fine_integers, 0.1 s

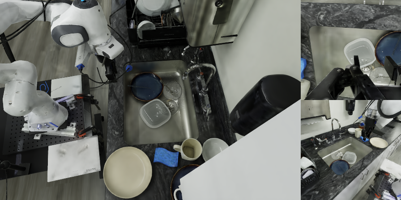R 396 -14 256, 7 -13 -99, 10 99 -12, 45. Camera 464 -521 974, 8 44 -89, 98 -20 -1
39571,-1433,25584,1529,30568,-1926,4514

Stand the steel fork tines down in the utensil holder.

43742,459,22758,2604,30308,-1567,4581
